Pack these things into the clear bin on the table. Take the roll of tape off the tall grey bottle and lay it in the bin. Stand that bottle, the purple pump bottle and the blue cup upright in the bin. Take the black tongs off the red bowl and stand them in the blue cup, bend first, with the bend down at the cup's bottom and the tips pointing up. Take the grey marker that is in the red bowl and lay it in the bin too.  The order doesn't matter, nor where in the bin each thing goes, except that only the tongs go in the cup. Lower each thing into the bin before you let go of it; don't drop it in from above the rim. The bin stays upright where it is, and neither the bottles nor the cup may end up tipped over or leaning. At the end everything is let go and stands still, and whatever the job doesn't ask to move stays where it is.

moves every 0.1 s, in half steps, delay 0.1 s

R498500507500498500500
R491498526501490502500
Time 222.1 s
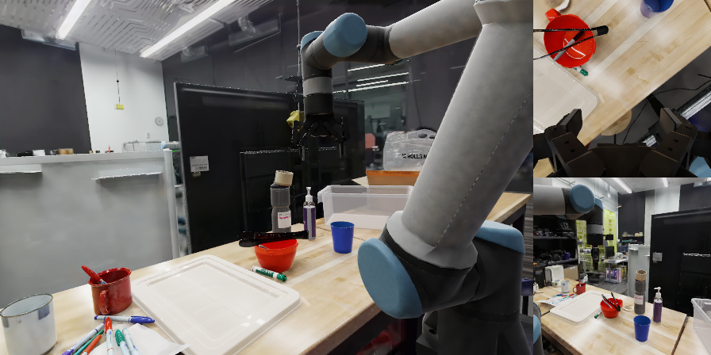C506 R535513417502600497600497497085

R481496552502480506500
R469494581501472508500
R463496606501464510500
R458502627504458511500
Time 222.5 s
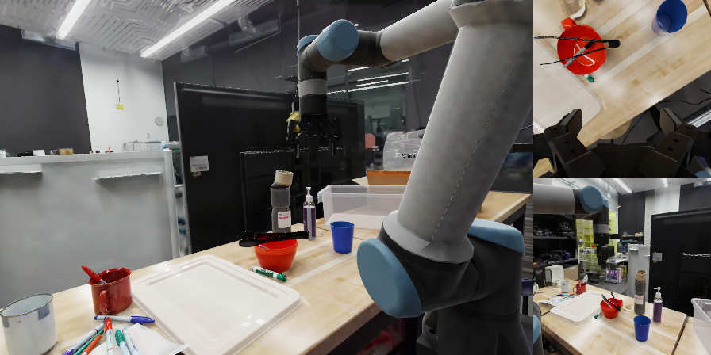C506 R531511427499600498600501510085

R458508639506452513500
R457516648506450513500
R460522651506450513500
R463530648508450512500
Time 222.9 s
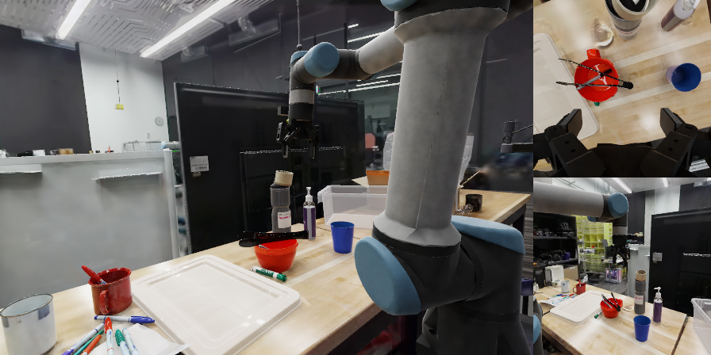C506 R523513453491600501592508539085

R468534638509454510500
R472538624509458510500
R479536605507466508500
R486530580506474506500
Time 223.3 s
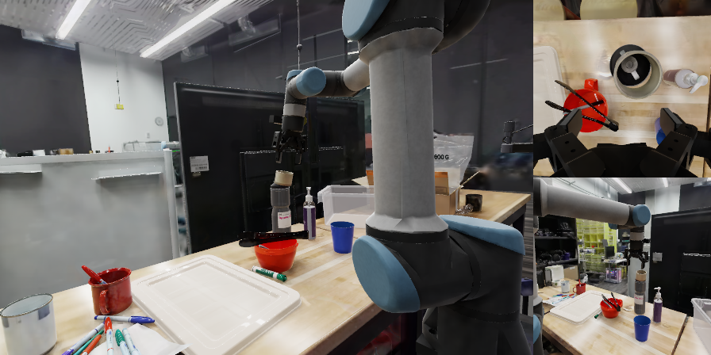C506 R517518477484599503576510564085

R491522551503484503500
R497512522503492501500
R500506506
hold
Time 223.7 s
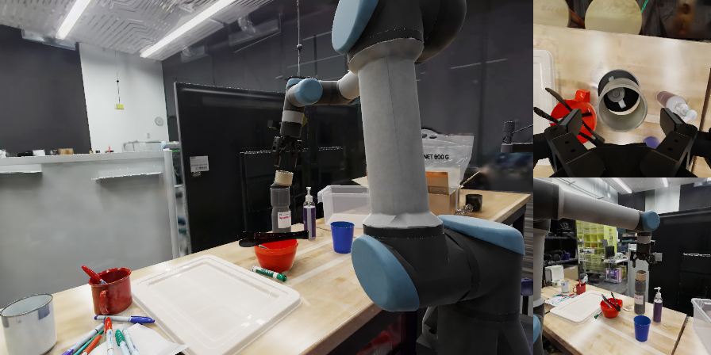C506 R516521486482598504569510572085

hold
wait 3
R498514501
R496526501
R494534502
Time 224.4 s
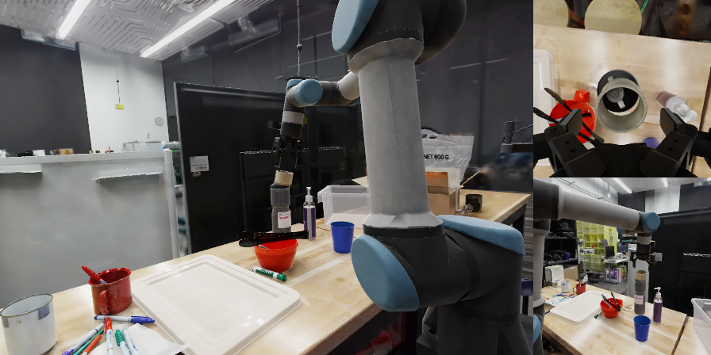C506 R516522486482598505569510572085

R494530502
R492528501
R492528501
R493526498
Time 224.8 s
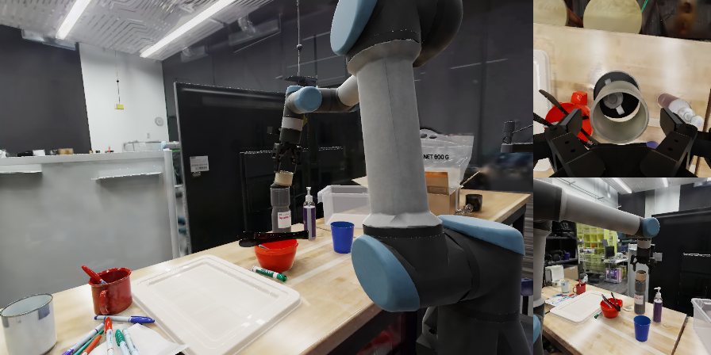C506 R515527487482598505569510572085

R494522500
R496514499
R496510499
R497506499500500500460
